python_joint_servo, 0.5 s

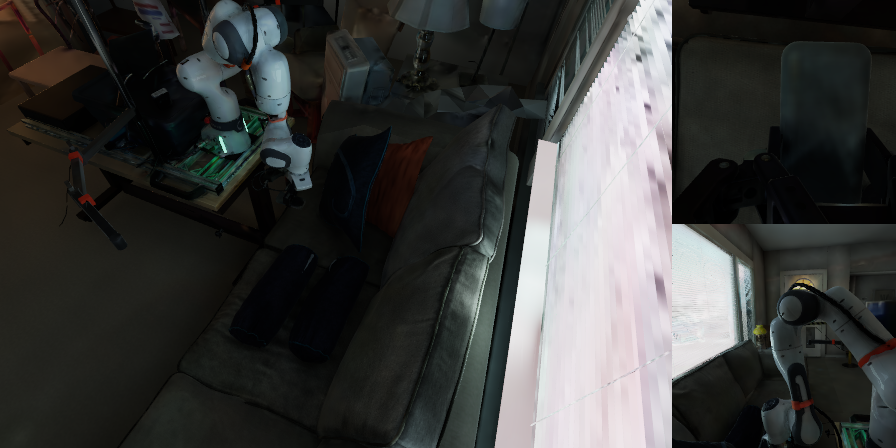R joints -18 41 -2 -148 -42 175 18, 297 -66 316, -23 0 -97, -7 100 2, 53. Camera 914 -950 1449, -27 58 -77, 91 42 0
arm.servo_j([-0.313, 0.722, -0.030, -2.579, -0.733, 3.055, 0.309])
arm.gripper.move(0.053)

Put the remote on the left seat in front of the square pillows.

arm.servo_j([-0.268, 0.807, -0.072, -2.499, -0.739, 3.094, 0.318])
arm.gripper.move(0.012)
